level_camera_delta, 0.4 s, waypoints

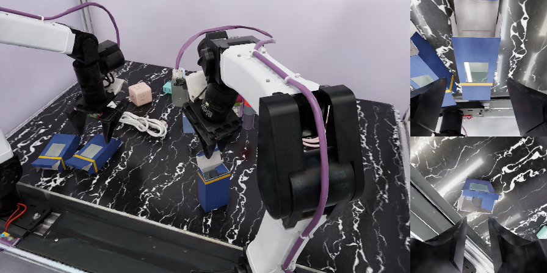R 17 478 557, -22 92 34, 82 -2 58, 30. L -293 570 725, 2 100 6, 92 0 -38, 86. Camera 651, 0 63 78, 100 0 0

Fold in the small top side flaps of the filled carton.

R500501495496501500499 L500500500500500500501
